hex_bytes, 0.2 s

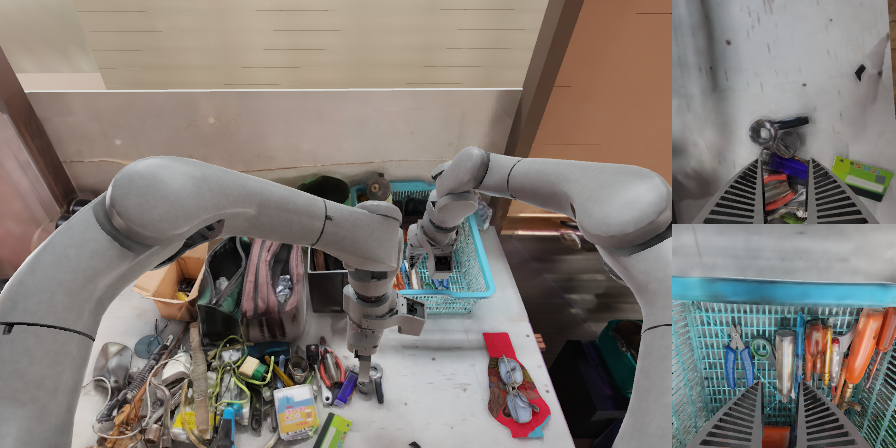R 203 784 696, 0 94 34, -100 1 -1, 34. L 54 793 440, 0 100 1, -12 0 -99, 45. Camera 883, 0 68 73, 100 0 0

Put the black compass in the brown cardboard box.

7E880A76B800800800B2F80E80E8598008008009E5
